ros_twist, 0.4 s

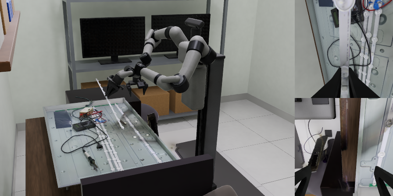R 300 -190 162, -1 -1 -100, 100 -3 -1, 89. L 548 15 252, 59 -3 -81, -80 5 -59, 10. Camera 912 1701 859, -32 -88 -34, -94 34 0

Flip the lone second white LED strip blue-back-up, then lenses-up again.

right_twist: {linear: {x: 0.000, y: 0.000, z: 0.000}, angular: {x: 0.00, y: 0.00, z: 0.00}}
right_gripper: {position: 0.089}
left_twist: {linear: {x: -0.064, y: 0.042, z: -0.218}, angular: {x: 0.06, y: 1.06, z: 0.00}}
left_gripper: {position: 0.005}
